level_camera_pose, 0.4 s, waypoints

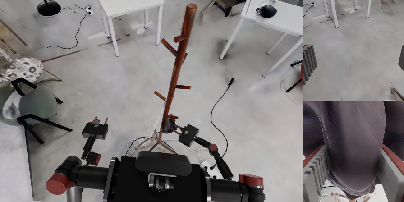R 212 1175 426, -75 34 57, 59 -4 80, 37. L -326 1074 455, 9 40 91, 99 2 -10, 70. Camera 2012, 2 87 49, 100 -3 0
R553794357425534557559496580037 L418769364509540591599502490070

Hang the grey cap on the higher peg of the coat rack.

R555790356425534557560497580030
